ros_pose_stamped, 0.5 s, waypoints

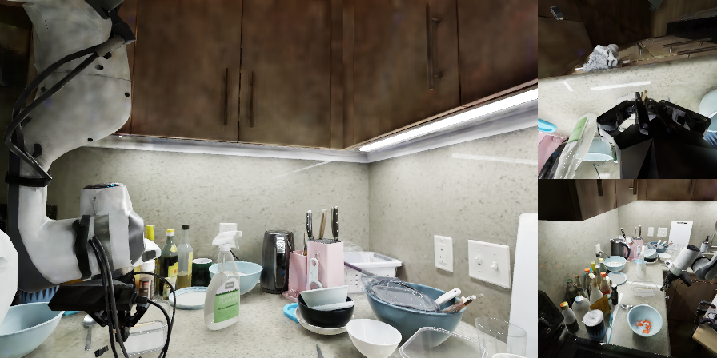R 414 221 74, 29 13 -95, -42 91 0, 8. Camera -29 -295 383, 93 37 7, 37 -93 3
pose: {position: {x: 0.4135, y: 0.2208, z: 0.0740}, orientation: {x: -0.213, y: 0.964, z: 0.034, w: 0.156}}
gripper: {position: 0.0079}

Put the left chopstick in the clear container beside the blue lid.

pose: {position: {x: 0.4128, y: 0.2219, z: 0.0751}, orientation: {x: -0.212, y: 0.964, z: 0.034, w: 0.158}}
gripper: {position: 0.0422}
